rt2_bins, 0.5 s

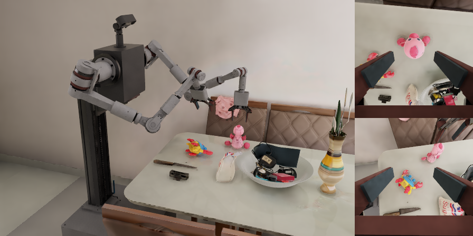R 453 146 293, 9 56 -82, 99 -16 0, 78. L 630 310 184, -2 1 -100, 100 7 -2, 78. Camera 944 -1678 926, -32 88 -34, 94 34 0

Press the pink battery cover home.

1 128 128 128 128 128 128 1 128 128 128 128 128 128 0
